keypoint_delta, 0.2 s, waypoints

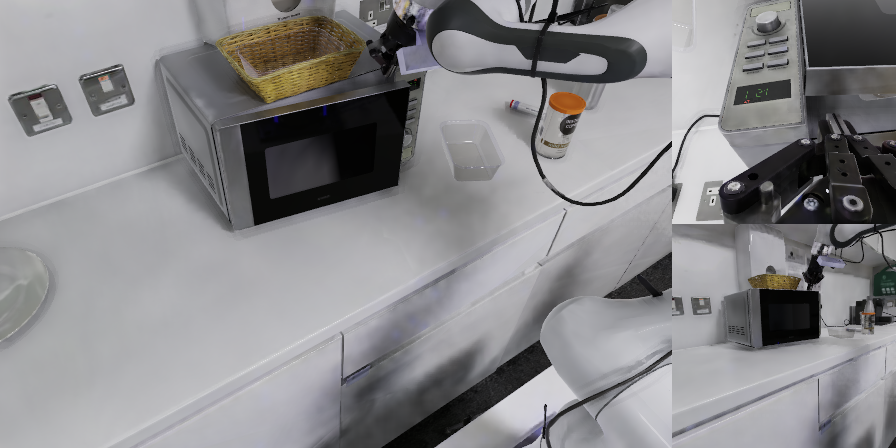R 98 475 874, -19 87 45, -93 -2 -36, 0. Camera 741, 0 71 70, 100 0 0

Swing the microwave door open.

R501518488501501498509502501
